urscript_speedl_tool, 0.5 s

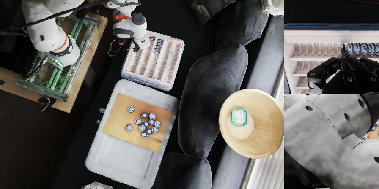R -23 1385 611, 0 100 0, 31 0 95, 6. Camera 1200, 0 98 22, 100 0 0

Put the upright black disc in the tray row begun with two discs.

speedl(in_tool([0.000, 0.000, 0.001, 0.00, 0.00, 0.00]), a=5)
rq_move(255)
